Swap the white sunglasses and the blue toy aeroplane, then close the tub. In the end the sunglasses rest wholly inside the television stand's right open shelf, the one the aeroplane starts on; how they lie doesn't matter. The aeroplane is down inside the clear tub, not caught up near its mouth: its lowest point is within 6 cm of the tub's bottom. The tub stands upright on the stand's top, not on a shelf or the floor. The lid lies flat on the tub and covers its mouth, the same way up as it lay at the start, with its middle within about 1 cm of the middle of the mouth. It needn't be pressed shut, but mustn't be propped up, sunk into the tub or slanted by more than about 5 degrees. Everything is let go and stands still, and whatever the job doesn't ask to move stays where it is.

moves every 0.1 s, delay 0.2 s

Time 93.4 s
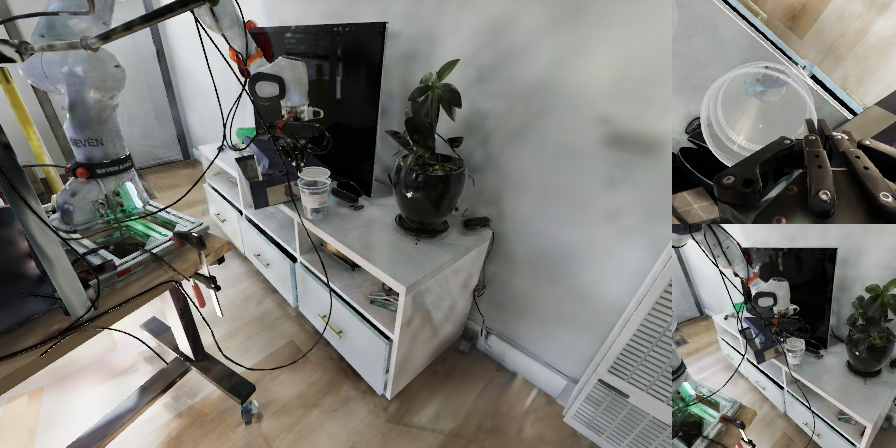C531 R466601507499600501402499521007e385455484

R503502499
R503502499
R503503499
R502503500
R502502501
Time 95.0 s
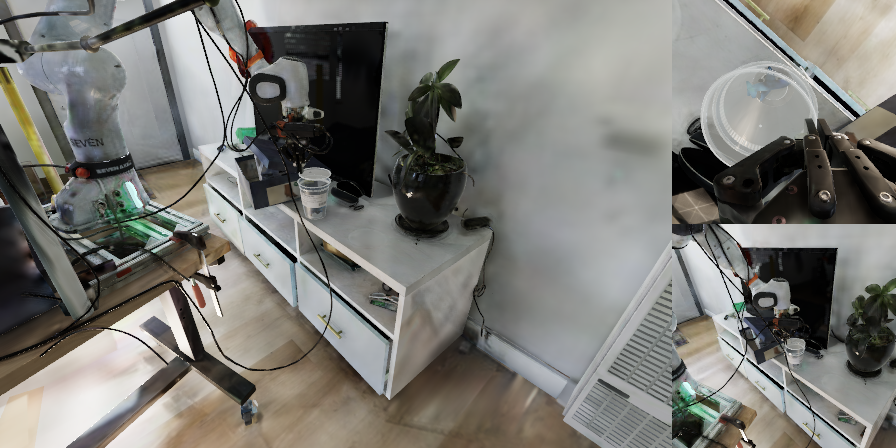C531 R467603506501600499402502521007e385457486

R493516499
R494514500
R496509500
R497505500
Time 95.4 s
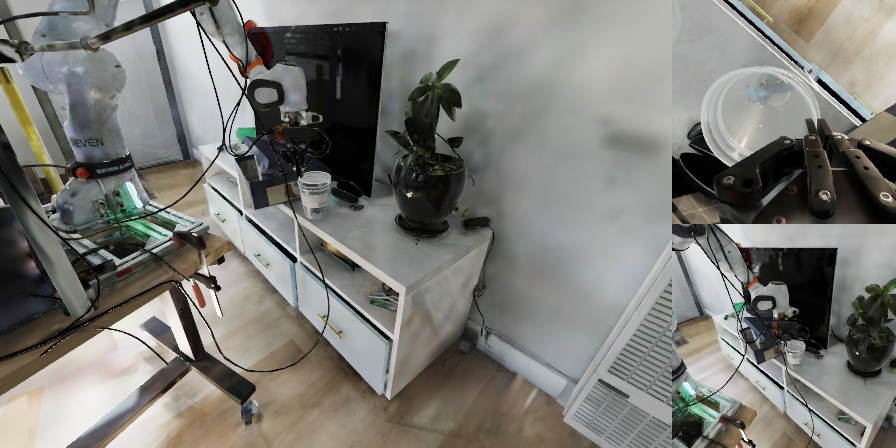C531 R466606506503600498402503522007e386458488

R498503500
R498501501
R498501501
R498501500
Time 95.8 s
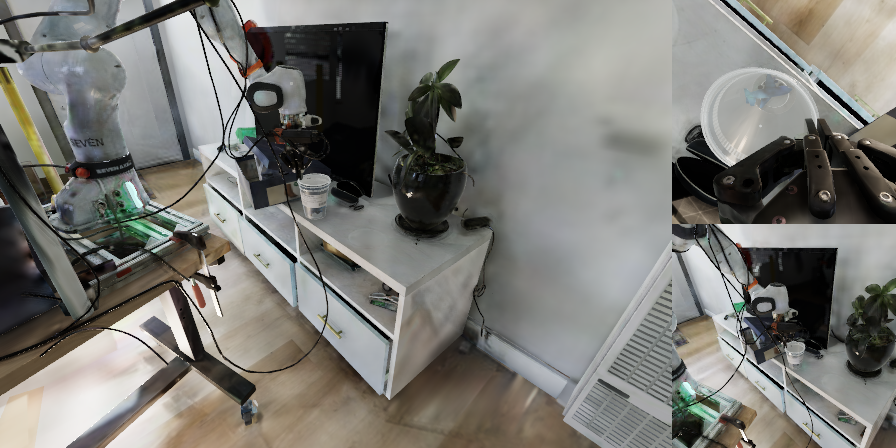C531 R466608506503600498402503522007e386459488

R498500500
R498499500
R497498500
R497499500
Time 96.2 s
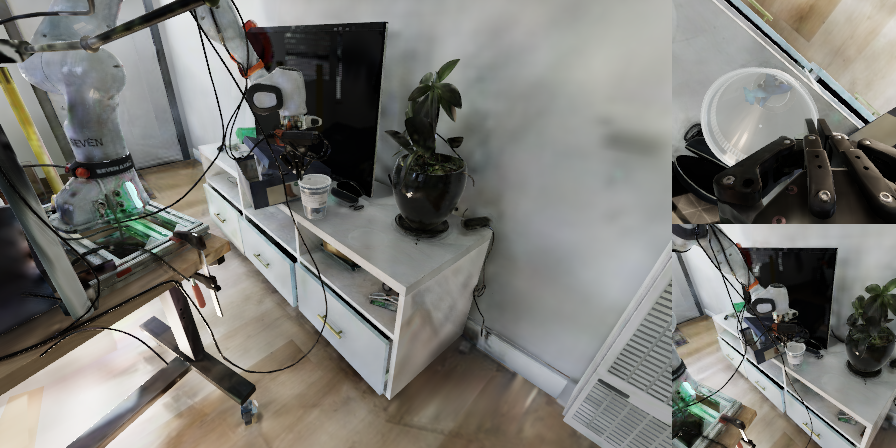C531 R467608506503600499402503521007e387459488

R497499500
R497499500
R498499500
R498499500
hold
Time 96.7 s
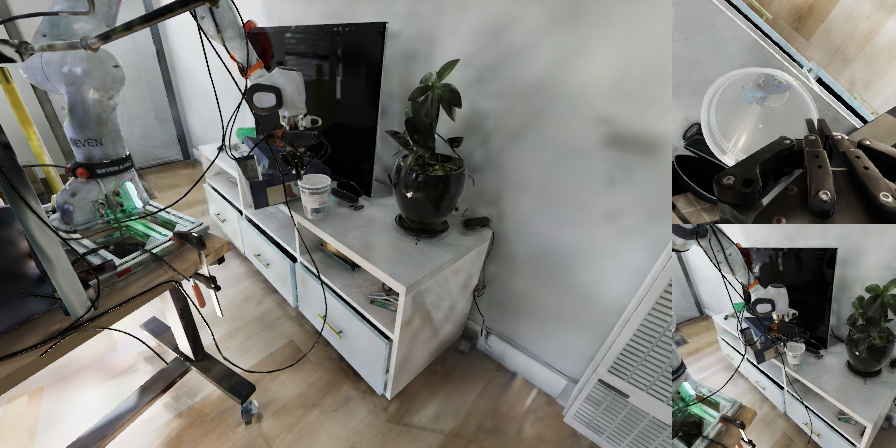C531 R466608506503600500402503521007e387459488

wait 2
R500499500500500499514
R501499500500500499513
R501499500500500499512
hold
